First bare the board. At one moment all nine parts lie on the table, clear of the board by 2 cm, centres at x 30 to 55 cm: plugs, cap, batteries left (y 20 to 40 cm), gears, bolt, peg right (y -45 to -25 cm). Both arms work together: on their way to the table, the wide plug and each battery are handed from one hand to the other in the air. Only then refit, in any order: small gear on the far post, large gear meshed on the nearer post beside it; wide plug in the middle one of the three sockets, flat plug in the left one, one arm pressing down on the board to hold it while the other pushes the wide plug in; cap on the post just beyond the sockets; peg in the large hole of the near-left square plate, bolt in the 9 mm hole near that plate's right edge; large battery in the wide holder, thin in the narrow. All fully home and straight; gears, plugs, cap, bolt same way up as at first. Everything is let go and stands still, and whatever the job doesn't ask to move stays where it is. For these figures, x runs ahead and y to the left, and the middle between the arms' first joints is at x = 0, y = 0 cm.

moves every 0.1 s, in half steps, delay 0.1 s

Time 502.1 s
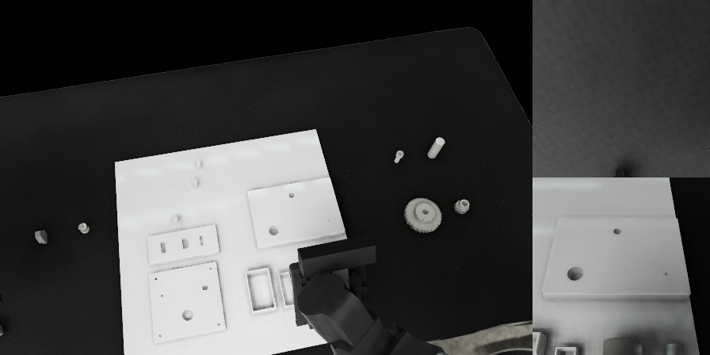C562 R520680297483563576598502520052 L392675286500600498589501545063

R501526494 L617466501509498504500
R501522496 L638462502513496505500
R501518496 L650450501519494507500
R501516494 L652444504521492507500
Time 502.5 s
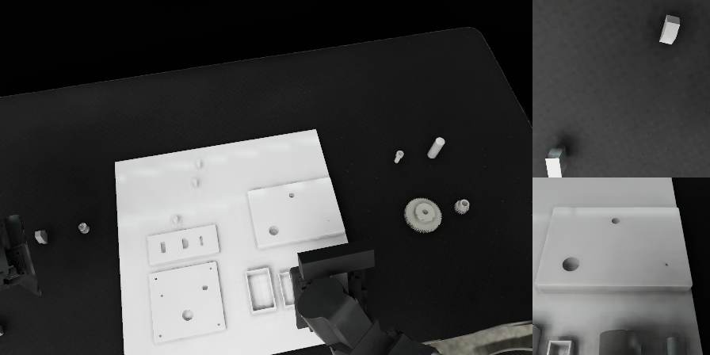C562 R520683296484563576598501520052 L411670289497600505591501542063

R499512496 L651446500519488507500
R501512496 L647454499518486509500
R501512496 L645460498516486508500
R501512496 L641460497518486509500
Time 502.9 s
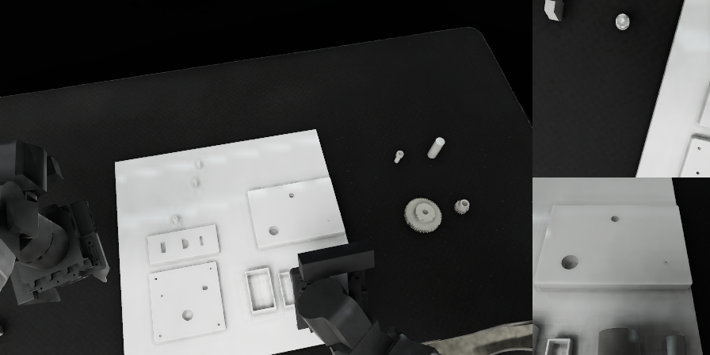C562 R520683296484563576598501520052 L437662292494598516592499540063

R500510498 L633460497518484509500
R500504500 L627458497518484509500
L605460500518484509500
L585456505519484507500
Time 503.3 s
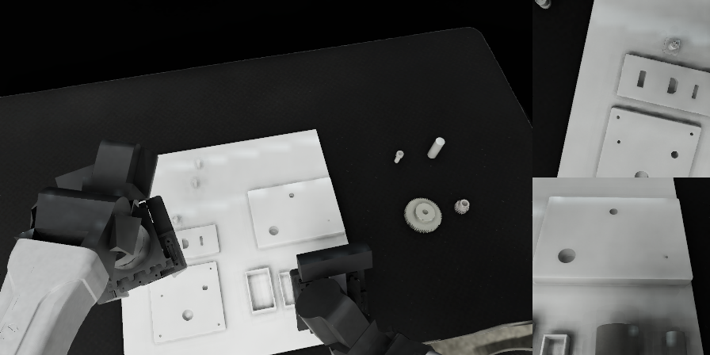C562 R520685296485565575598500520052 L461658292490597523592500540063

L554466508517484506500
L533476507511486505500
L512488503507488504500
L502494500503490503500
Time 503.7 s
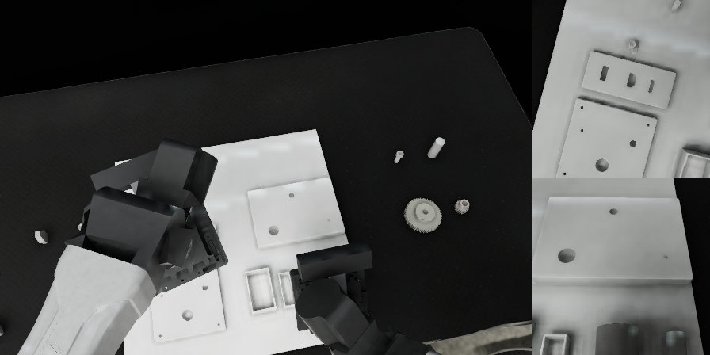C562 R520685296485565575598500520052 L471653293487594530590499543063

L499500498501494502500
hold
hold
hold
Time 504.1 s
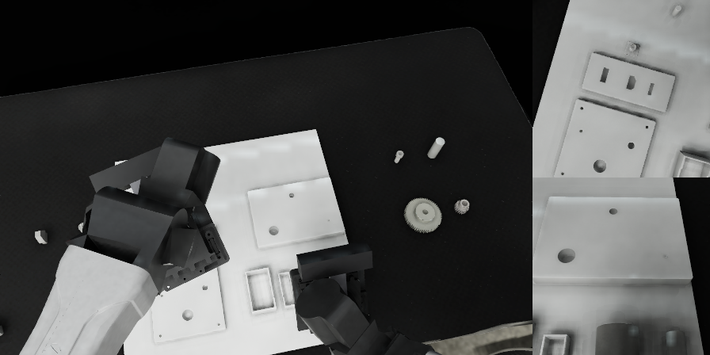C562 R520685296485565575598500520052 L472653293486594531589499545063

hold
hold
hold
R498500500500500500460
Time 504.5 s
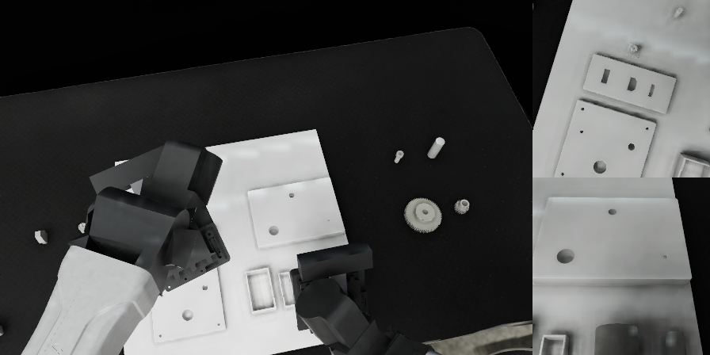C562 R521685296485565575598500519052 L472653293485594531589499546063

R498500500500500500460
R498498501500500500462
R500498502500500500471
R500498502500500500471
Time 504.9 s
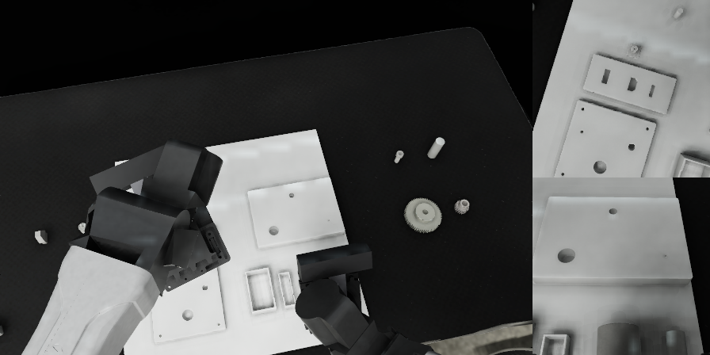C562 R520685296485565575598500519029 L472653293485594531589499546063

R500498502500500500471
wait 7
R498486501503500503490
R497472503506500508490
R492442508514500516490
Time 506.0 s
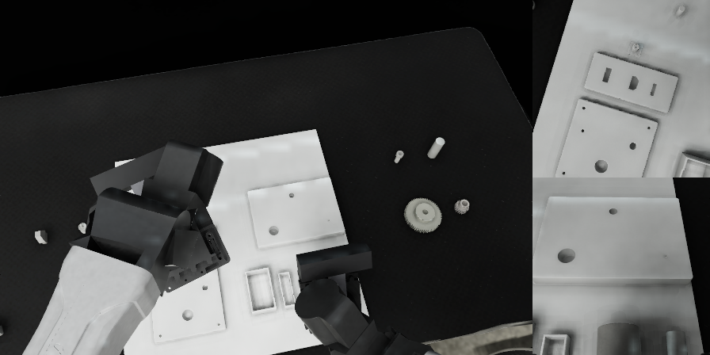C562 R520685296485565575598500519029 L471653293484594531589500546063

R486414513523500522490
R473410510527498525490
R462422503528494522490
R444448494529490516490
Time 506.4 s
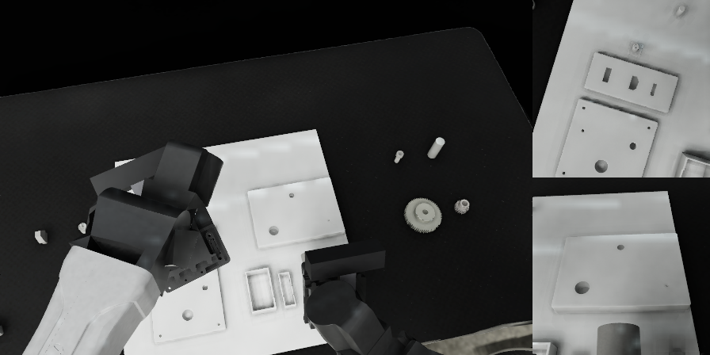C562 R517674297479555581598508521029 L471653293484594530589500546063

R436466486529488509490
R420490473531484502490
R410516464531482491490
R409530460532482488490
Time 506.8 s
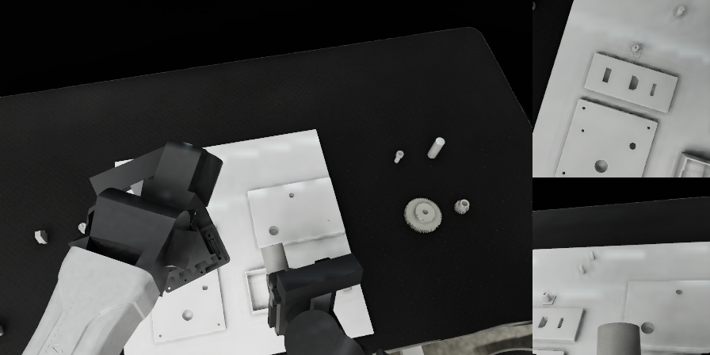C562 R500665296464535587593515532029 L471653293485594531589500546063

R416532464533484484490
R429524478529490483490
R434514491525492484490
R434496514519496490490
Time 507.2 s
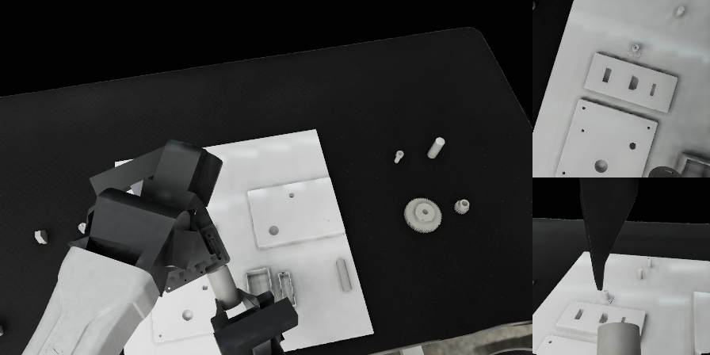C562 R483670290455523587589506545029 L471653293485594531589500546063

R435488527514498495490
R453490523507500496490
R469490517
R487494511
